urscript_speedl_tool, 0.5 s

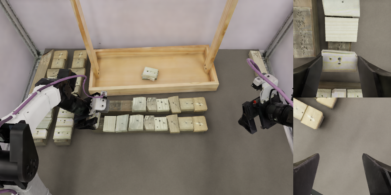R 342 677 328, -35 72 60, 87 0 50, 80. L -204 788 367, 60 80 1, 0 1 -100, 65. Camera 875, -1 86 51, 100 1 0

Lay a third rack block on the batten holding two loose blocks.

speedl(in_tool([0.000, 0.000, 0.000, 0.00, 0.00, 0.00]), a=5) # right
rq_move(23) # right
speedl(in_tool([-0.002, 0.000, 0.002, 0.00, 0.00, 0.00]), a=5) # left
rq_move(186) # left
